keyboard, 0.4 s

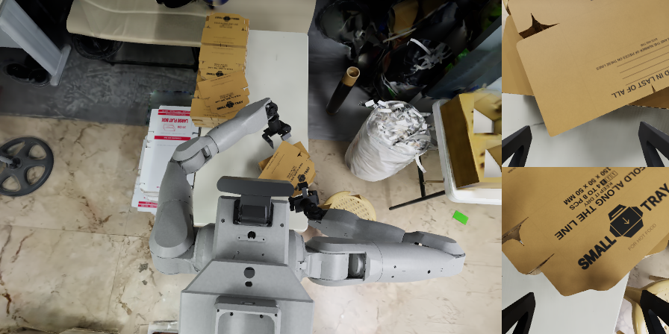R 247 1322 273, -14 79 59, 97 -2 26, 89. L 160 1323 548, 31 84 -45, -82 0 -57, 89. Camera 1470, 1 95 30, 100 -1 0

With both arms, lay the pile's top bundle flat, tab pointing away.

R> a4 f16 w2 e1 j1 L> d8 f13 w3
